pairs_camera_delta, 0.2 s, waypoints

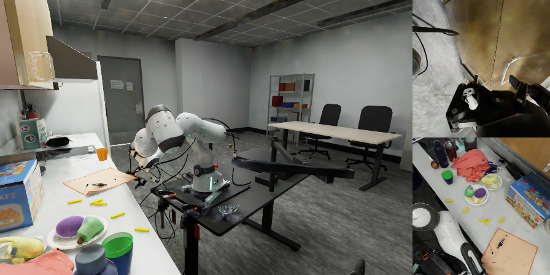R -505 315 1369, -65 73 19, -70 -48 -53, 88. Camera 612, 0 -98 -21

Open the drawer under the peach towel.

position x=-6 y=+1 z=+1 rotation rx=-0.1 ry=-1.2 rz=+1.2
